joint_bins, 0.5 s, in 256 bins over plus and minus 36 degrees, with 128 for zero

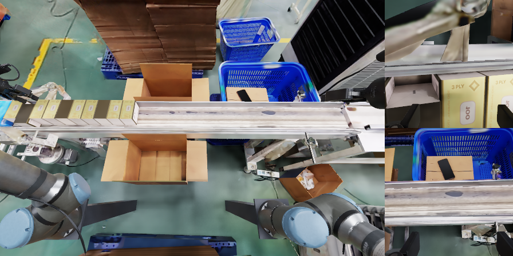R joints -74 -55 -111 -79 83 15, 373 -543 414, 46 -2 -89, -2 -100 1, 88. L joints -47 -116 -88 -78 80 45, 555 745 112, 0 -29 -96, 0 -96 29, 87. Camera 102 -91 816, 39 -1 -92, 0 -100 1

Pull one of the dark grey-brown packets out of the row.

128 128 128 128 128 128 255 145 165 58 200 168 141 253
